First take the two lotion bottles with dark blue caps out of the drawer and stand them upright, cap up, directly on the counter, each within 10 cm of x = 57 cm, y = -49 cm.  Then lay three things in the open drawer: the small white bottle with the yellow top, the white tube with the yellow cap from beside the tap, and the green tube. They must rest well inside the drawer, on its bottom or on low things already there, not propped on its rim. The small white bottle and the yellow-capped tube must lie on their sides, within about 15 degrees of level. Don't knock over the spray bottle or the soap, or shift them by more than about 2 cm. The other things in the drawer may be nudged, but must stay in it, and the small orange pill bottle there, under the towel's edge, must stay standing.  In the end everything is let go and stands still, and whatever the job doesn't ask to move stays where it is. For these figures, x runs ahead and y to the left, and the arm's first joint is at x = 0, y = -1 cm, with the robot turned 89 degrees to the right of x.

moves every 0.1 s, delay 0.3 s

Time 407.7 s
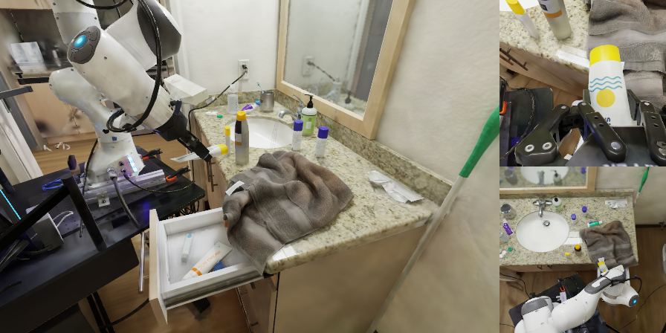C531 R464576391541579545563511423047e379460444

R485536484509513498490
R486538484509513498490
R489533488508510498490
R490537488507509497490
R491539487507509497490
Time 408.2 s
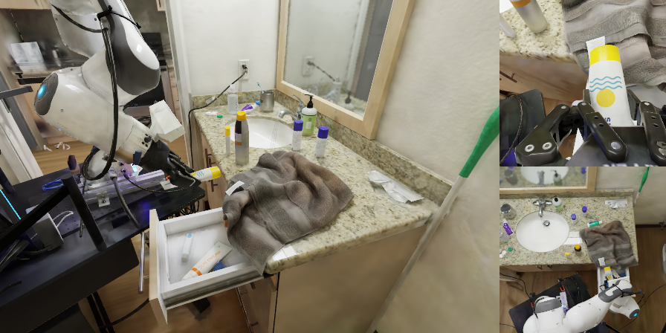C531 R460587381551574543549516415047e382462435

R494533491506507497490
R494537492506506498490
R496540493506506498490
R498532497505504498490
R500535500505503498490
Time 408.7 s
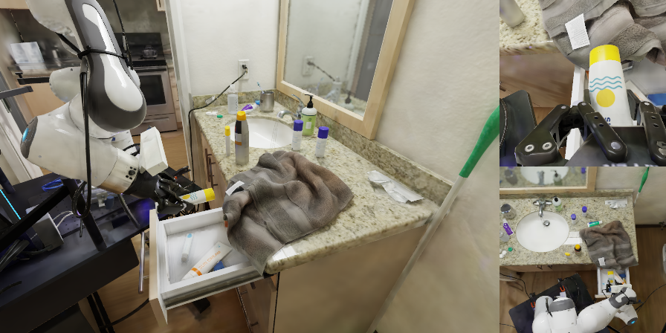C531 R456601374558571540538520410047e386467423

R502537502504502498490
R505539505503501498490
R507541508503501498490
R511541510503500499490
R514539511503500499490
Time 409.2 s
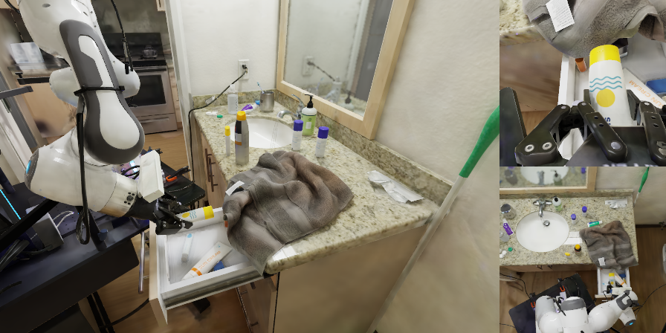C531 R455613371561569539534521408047e389473413

R512527510503500499490
R512524510503500499490
R510521510503500498490
R509518510
R508517510
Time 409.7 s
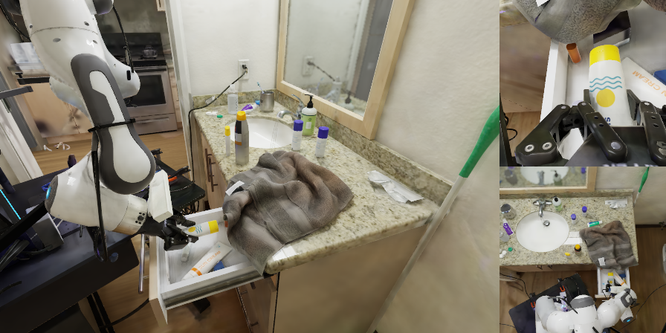C531 R458628372561569539534522408047e394481404

R507515509
R506513509
R505510509
R505509510
R504509510
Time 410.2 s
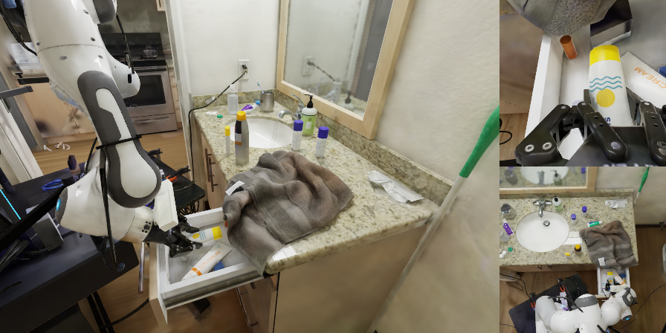C531 R460634372562568539534522408047e396485401

R504509510
R504508510
R504505510
R503505510
R503505511
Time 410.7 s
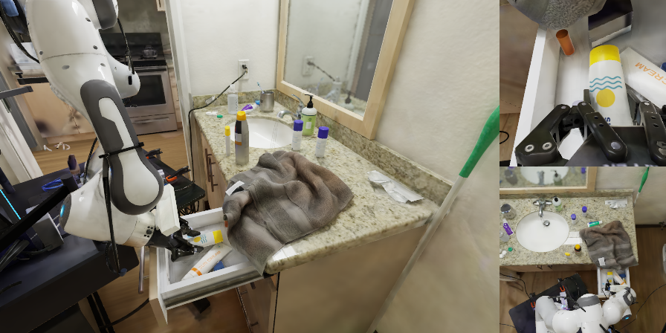C531 R460636372562568539534522408047e397488399

R503505511
R503505511
R502505511
R502505510
R502505510
R502502510
R502499510
R502499510502499500514
R501499510502499500514
R501499510502499500514
R500499509502500500508
R500499509
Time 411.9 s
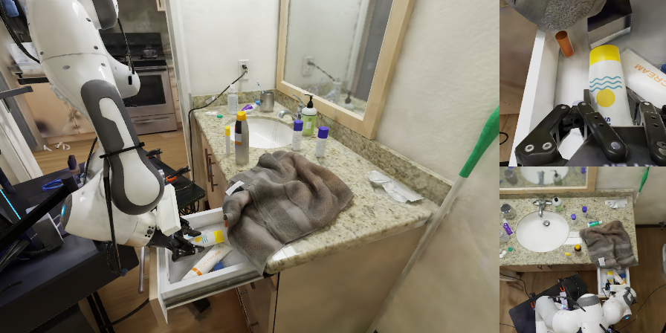C531 R461636372562568539534522408050e397488399

R499499509
R499499508
R498499506
R498499504
R498498502
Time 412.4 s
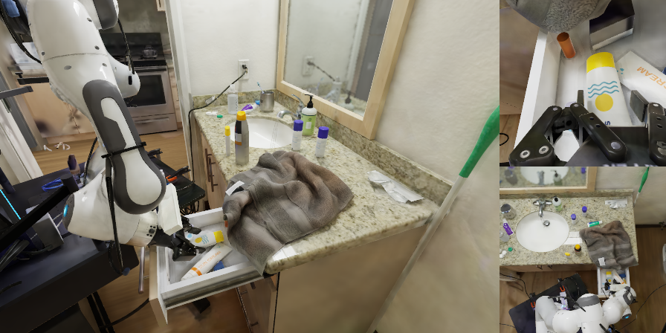C531 R461636374562568540534522409061e397488399

R498498500
R495491497
R491484495
R488477495500498500500
R485470496499496500500
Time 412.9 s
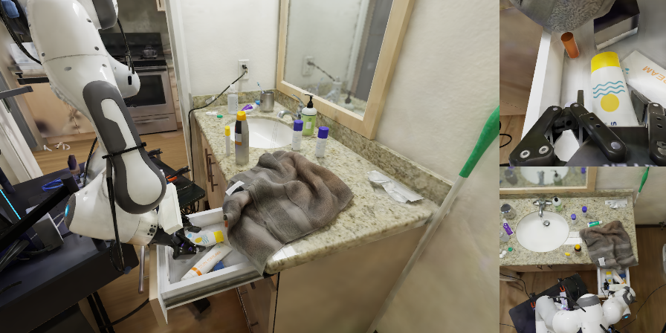C531 R461636375562567540534523409061e396487399

R485467503499490499500
R487465509498486499500
R490468517497481499500
R493471522496477499500
R495473526495474499500
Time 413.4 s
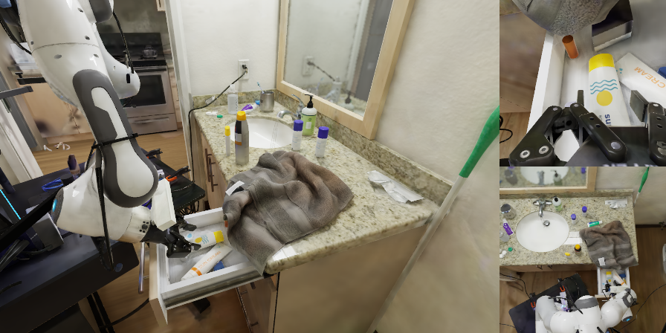C531 R458631372561568541537521409061e394484401

R497475528494472499500
R498476529493470498500
R498477529493470498500
R498477528494470497500
R497477527494470497500
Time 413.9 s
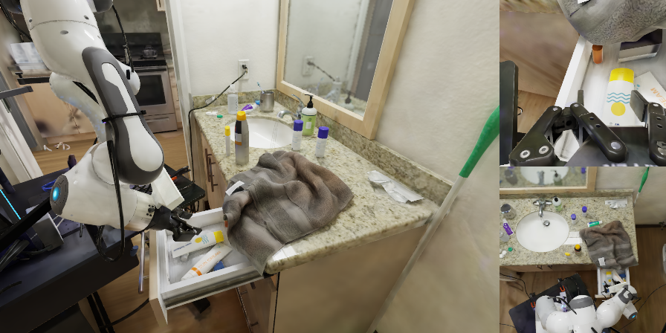C531 R457622379550570552560515421061e393479407

R496476526495469497493
R496476525495469497493
R497476524495469497484
R498476522495470497490
R498476522495470497492
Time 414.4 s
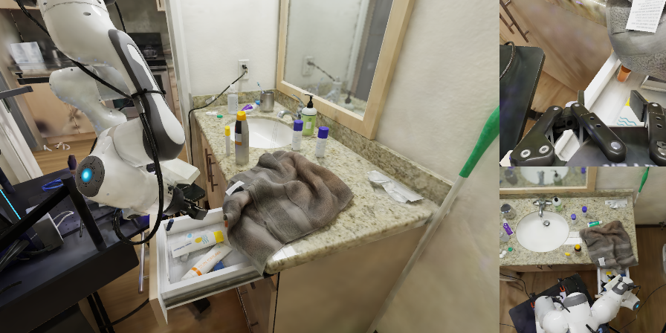C531 R458615389530573561586507449054e395475413

R497476521495469497500
R497476521496469497500
R497476520496469497500
R497476519496469497500
R497477519496469498500
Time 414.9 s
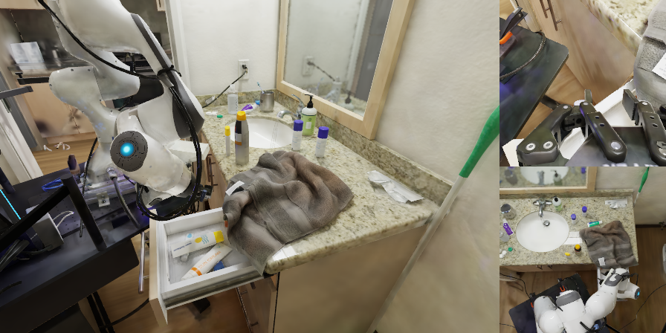C531 R459609398513576564597502477044e395472418

R497476519497469498500
R497476519497469498500
R497476518497469498500
R496476517497469498500
R496475517497469498500
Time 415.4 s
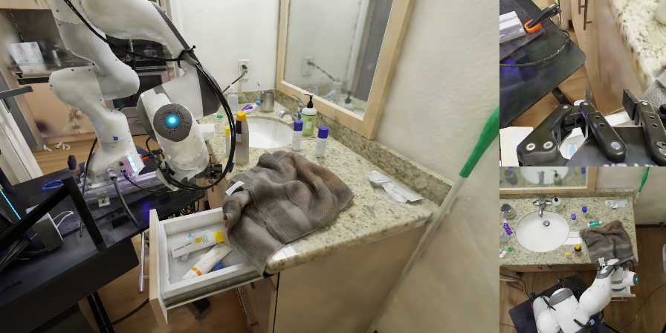C531 R459603406494579561599498513044e396469424

R497475516497469498500
R497475516497469498500
R497475516498469499500
R497475516498469499500
R497475515498469499500
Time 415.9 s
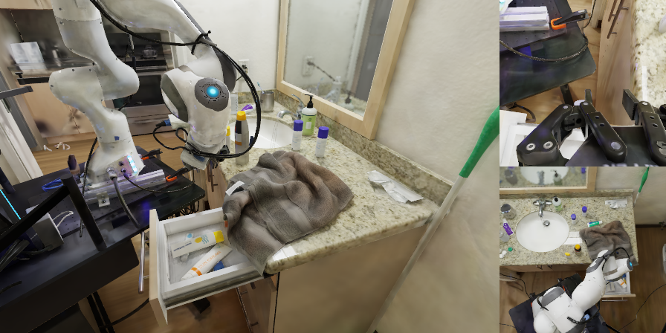C531 R460596415477581553589495546044e396467431

R497475514498468499500
R497474514497468499500
R498474514497469500500
R498473514497469500500
R498473514498469500500
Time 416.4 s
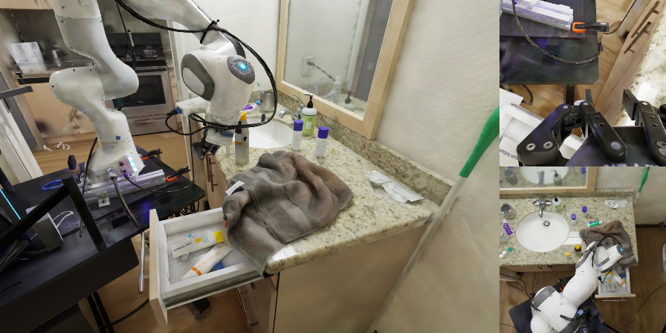C531 R460589424461584539564494577044e396465438

R498473513498469500500
R499473512498469501500
R499473512497469501500
R500473512497469501500
R500473513497469501500
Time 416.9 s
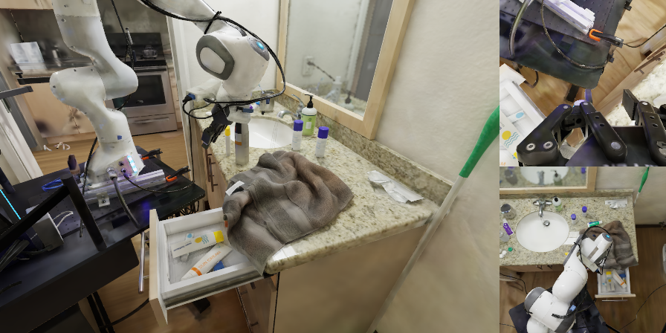C531 R460583431453585523536495593044e394463444

R501472513497469501500
R501472512497469501500
R501472512497469502500
R501473512497469502500
R502475512497469502500
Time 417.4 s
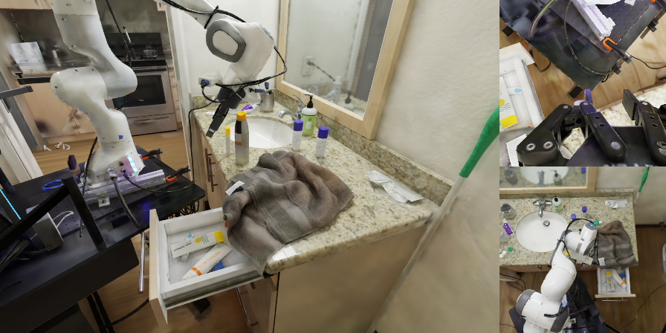C531 R461576440449586501497497600044e391462451

R503477512497469502500
R503479512496469503500
R502480513496469503500
R502483513495470503500
R502484513495470503500
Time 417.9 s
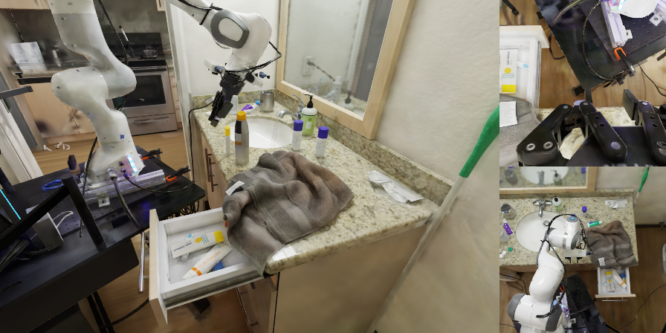C531 R462571448451585480462499592044e388461457

R501488512495470503500
R501492512495469503500
R502497512494469502500
R504501513494469501500
R505504513494469501500
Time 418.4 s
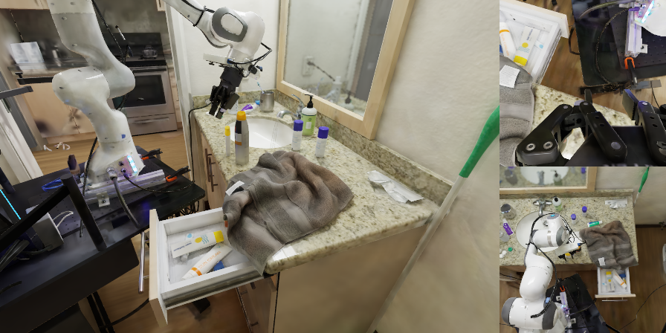C531 R463568455458583463435501576044e386460461

R506505513494469501500
R507505514494469501500
R508505515494470501500
R508506515493470501500
R509507516493469501500
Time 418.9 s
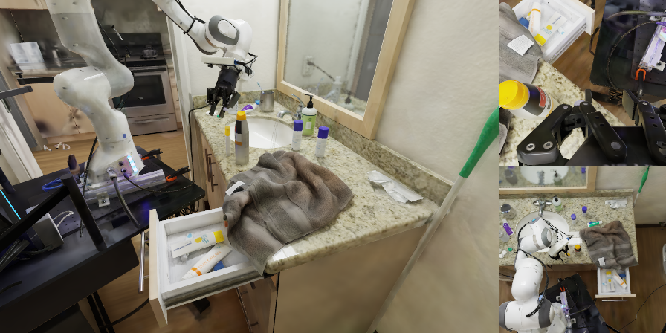C531 R464572464474579445411502545044e384460465

R509509516493470501500
R509510515494473502500
R509509512494478501500
R510508510495482501500
R510508508496485501500
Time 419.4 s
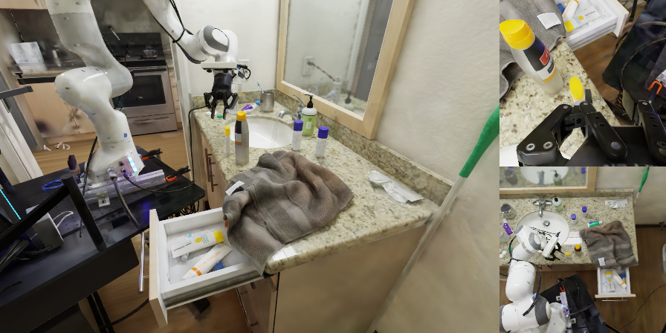C531 R465577471494575434401503512044e383460467

R510508508497487501500
R510507507498488501500
R509506507498489501500
R509506507498489501500
R509505508497489501500
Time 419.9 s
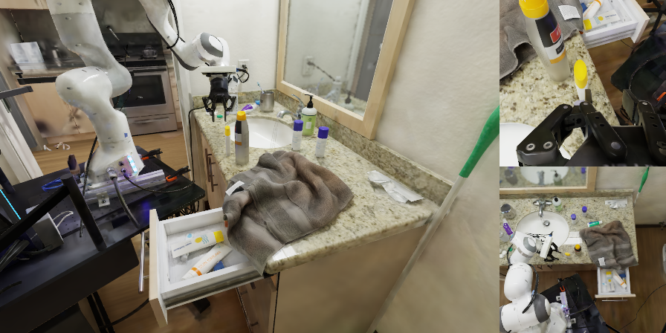C531 R466581474505571430400503496044e384461467

R508503507498491501500
R508501505499494500500
R508499503499496500500
R508498502499496500500
R508498502499496500500
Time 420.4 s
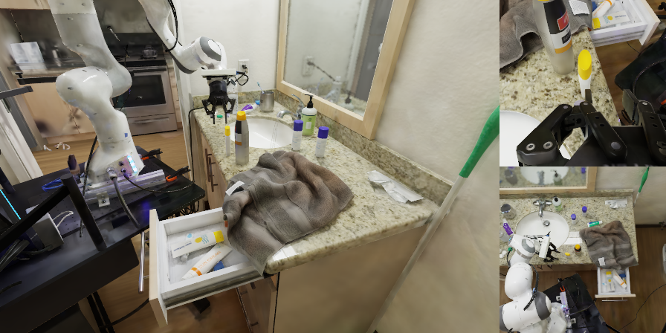C531 R466583476509570429401501489044e385461467

R508498502499496500500
R507498502
R505499502
R504499501
R503499501
